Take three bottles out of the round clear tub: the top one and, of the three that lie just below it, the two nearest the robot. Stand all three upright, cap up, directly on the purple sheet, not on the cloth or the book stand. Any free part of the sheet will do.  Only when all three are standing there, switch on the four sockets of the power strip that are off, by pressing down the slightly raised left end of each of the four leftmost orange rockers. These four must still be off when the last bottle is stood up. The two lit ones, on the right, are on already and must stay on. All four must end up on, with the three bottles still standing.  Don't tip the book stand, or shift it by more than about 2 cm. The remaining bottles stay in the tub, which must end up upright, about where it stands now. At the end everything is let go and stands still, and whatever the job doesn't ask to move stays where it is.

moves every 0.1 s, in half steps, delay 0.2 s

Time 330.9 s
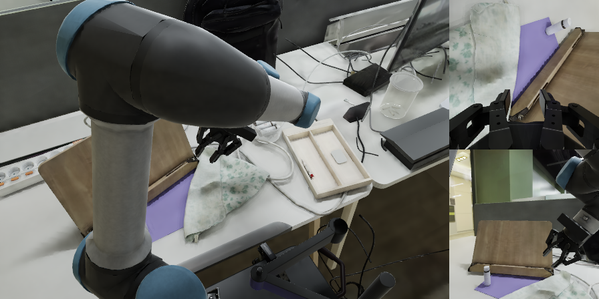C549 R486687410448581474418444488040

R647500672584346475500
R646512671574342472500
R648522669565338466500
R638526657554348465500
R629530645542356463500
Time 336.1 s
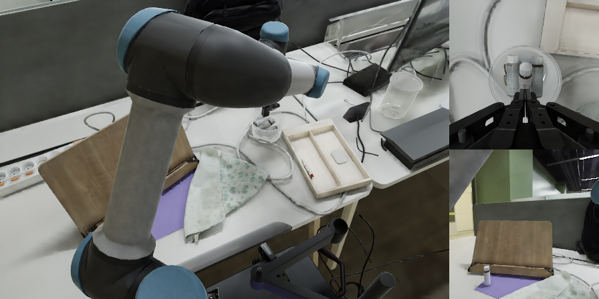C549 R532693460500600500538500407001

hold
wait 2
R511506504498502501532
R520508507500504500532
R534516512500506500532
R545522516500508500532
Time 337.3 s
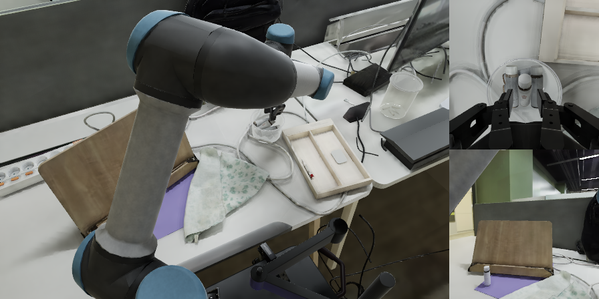C549 R537696461500600500535500406033

R510540503
R507528502
R506520501
R504514499
R504510499
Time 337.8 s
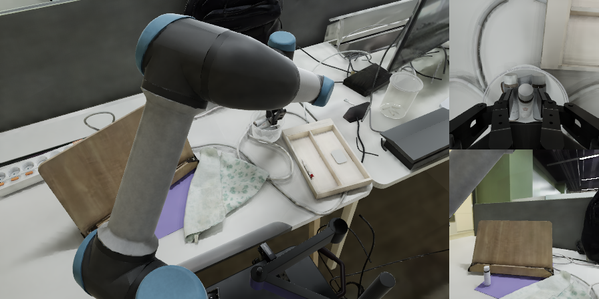C549 R538702462500600500534500406033

R504508499
R503508498
R502506499
hold
hold
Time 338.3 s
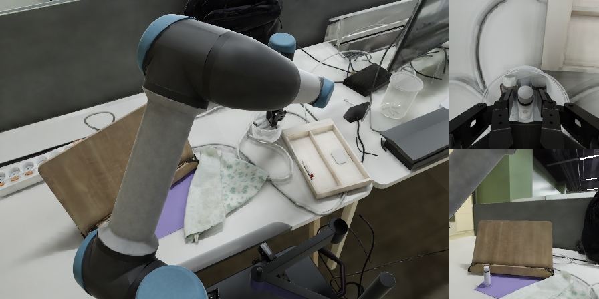C549 R539703462500600500533500406033

hold
hold
hold
R500498500500500500467
R500498500500500500467
R500498500500500500467
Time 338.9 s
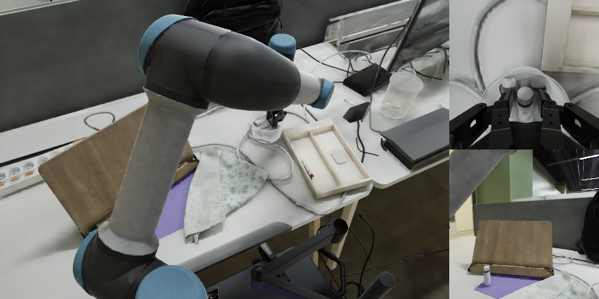C549 R539703462500600500533500406033

hold
R500496500500500500479
R500496500500500500479
R500490500500500500479
R500482500
R501458502
R501434502
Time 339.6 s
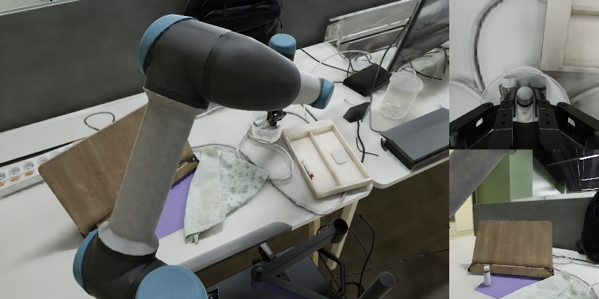C549 R539703462500600500533500406021

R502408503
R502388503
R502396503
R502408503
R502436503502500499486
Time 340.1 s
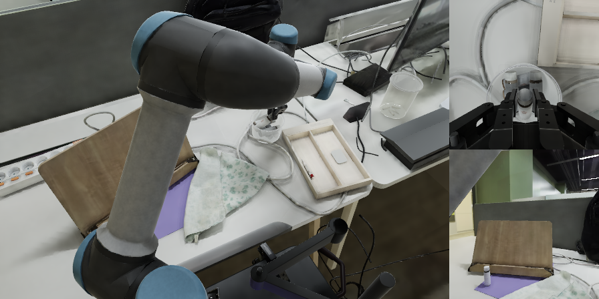C549 R539694462499600499533500406018

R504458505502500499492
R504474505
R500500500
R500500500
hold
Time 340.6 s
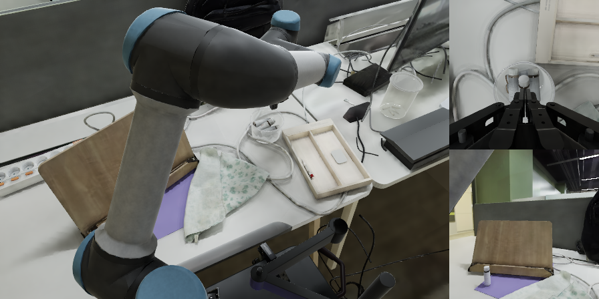C549 R539686462499600499533500406001

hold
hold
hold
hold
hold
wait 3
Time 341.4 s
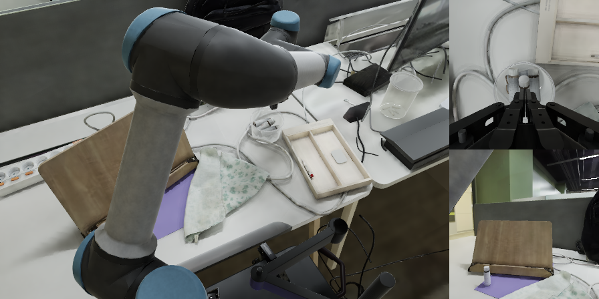C549 R539686462500600500533500406001

hold
R500512500498498501532
R498524501498496501532
R498544501498494501532
R498564501498492501532
R496578501498490501519
R496586501498490501505
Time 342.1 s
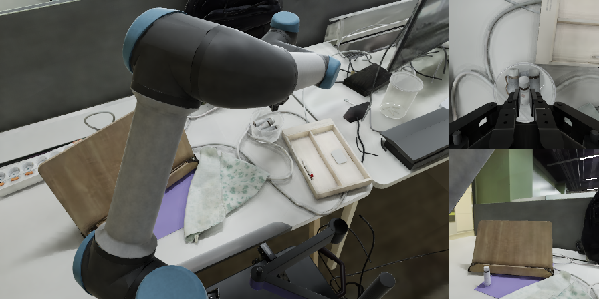C549 R539688462500600500534500406021

R494582499498492501500
R496576498
R496562498
R496550498
R497536500
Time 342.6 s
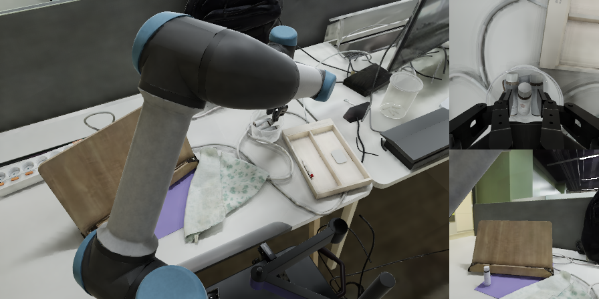C549 R539698462500600500538500407033

R497524500
R497516500
R497512500
R497510500
R497510500
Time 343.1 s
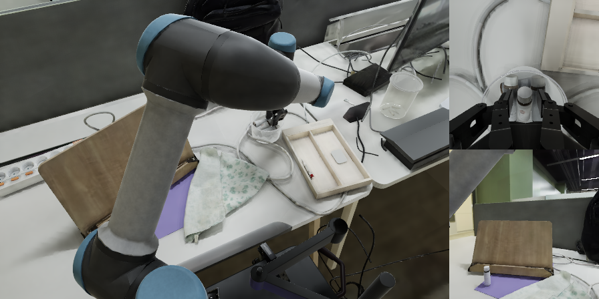C549 R539702462500600500538500408033

R497506500
hold
hold
hold
hold
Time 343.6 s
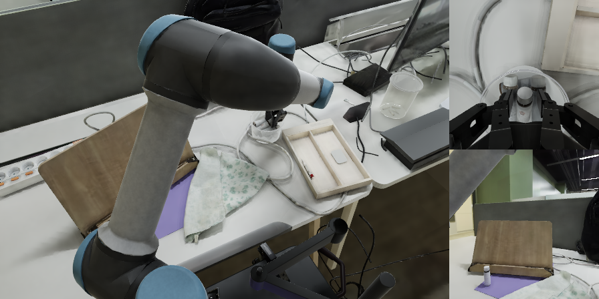C549 R538704462499600499539499408033

hold
R502498499500500500467
R502498499500500500467
R502498499500500500467
hold
R500498500500500500479
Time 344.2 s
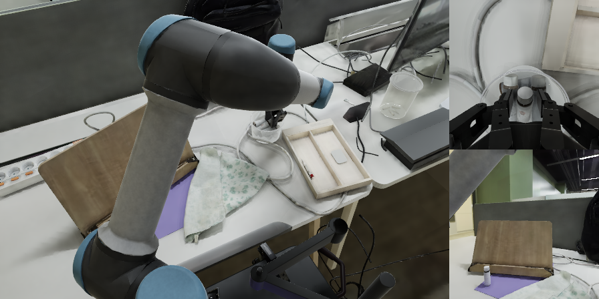C549 R538704462499600499539499408027

R500496500500500500479
R500490500500500500479
R500482500
R500458500
R501436502
R502410503
R502390503
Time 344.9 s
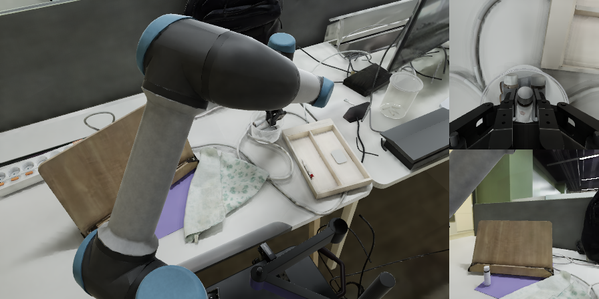C549 R538702461499600499539499408021

R504396505
R504410505
R504436505
R502458503
R502474503
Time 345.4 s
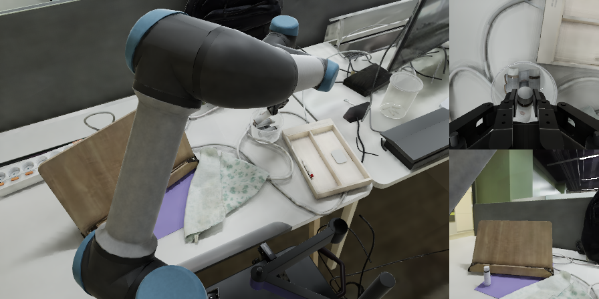C549 R538689461499600498539499408021

R502484503
R502490503
R504492505
R504494505
R502496503
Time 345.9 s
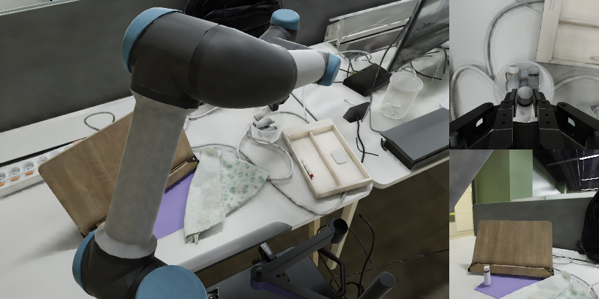C549 R538685461499600499539499408021

hold
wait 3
R494492492
R486484485
R462468459498510504490
R438456434496520505490
